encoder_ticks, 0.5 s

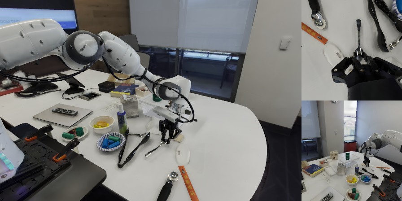R joints -17 77 -22 -58 20 113 -24, 565 -337 38, -32 11 -94, 24 97 3, 35. Camera -72 -651 614, 76 48 -43, 53 -85 -2
1858,2926,1803,1385,2277,3329,1775,35

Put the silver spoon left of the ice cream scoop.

1978,2771,1663,1205,2294,3259,2291,0
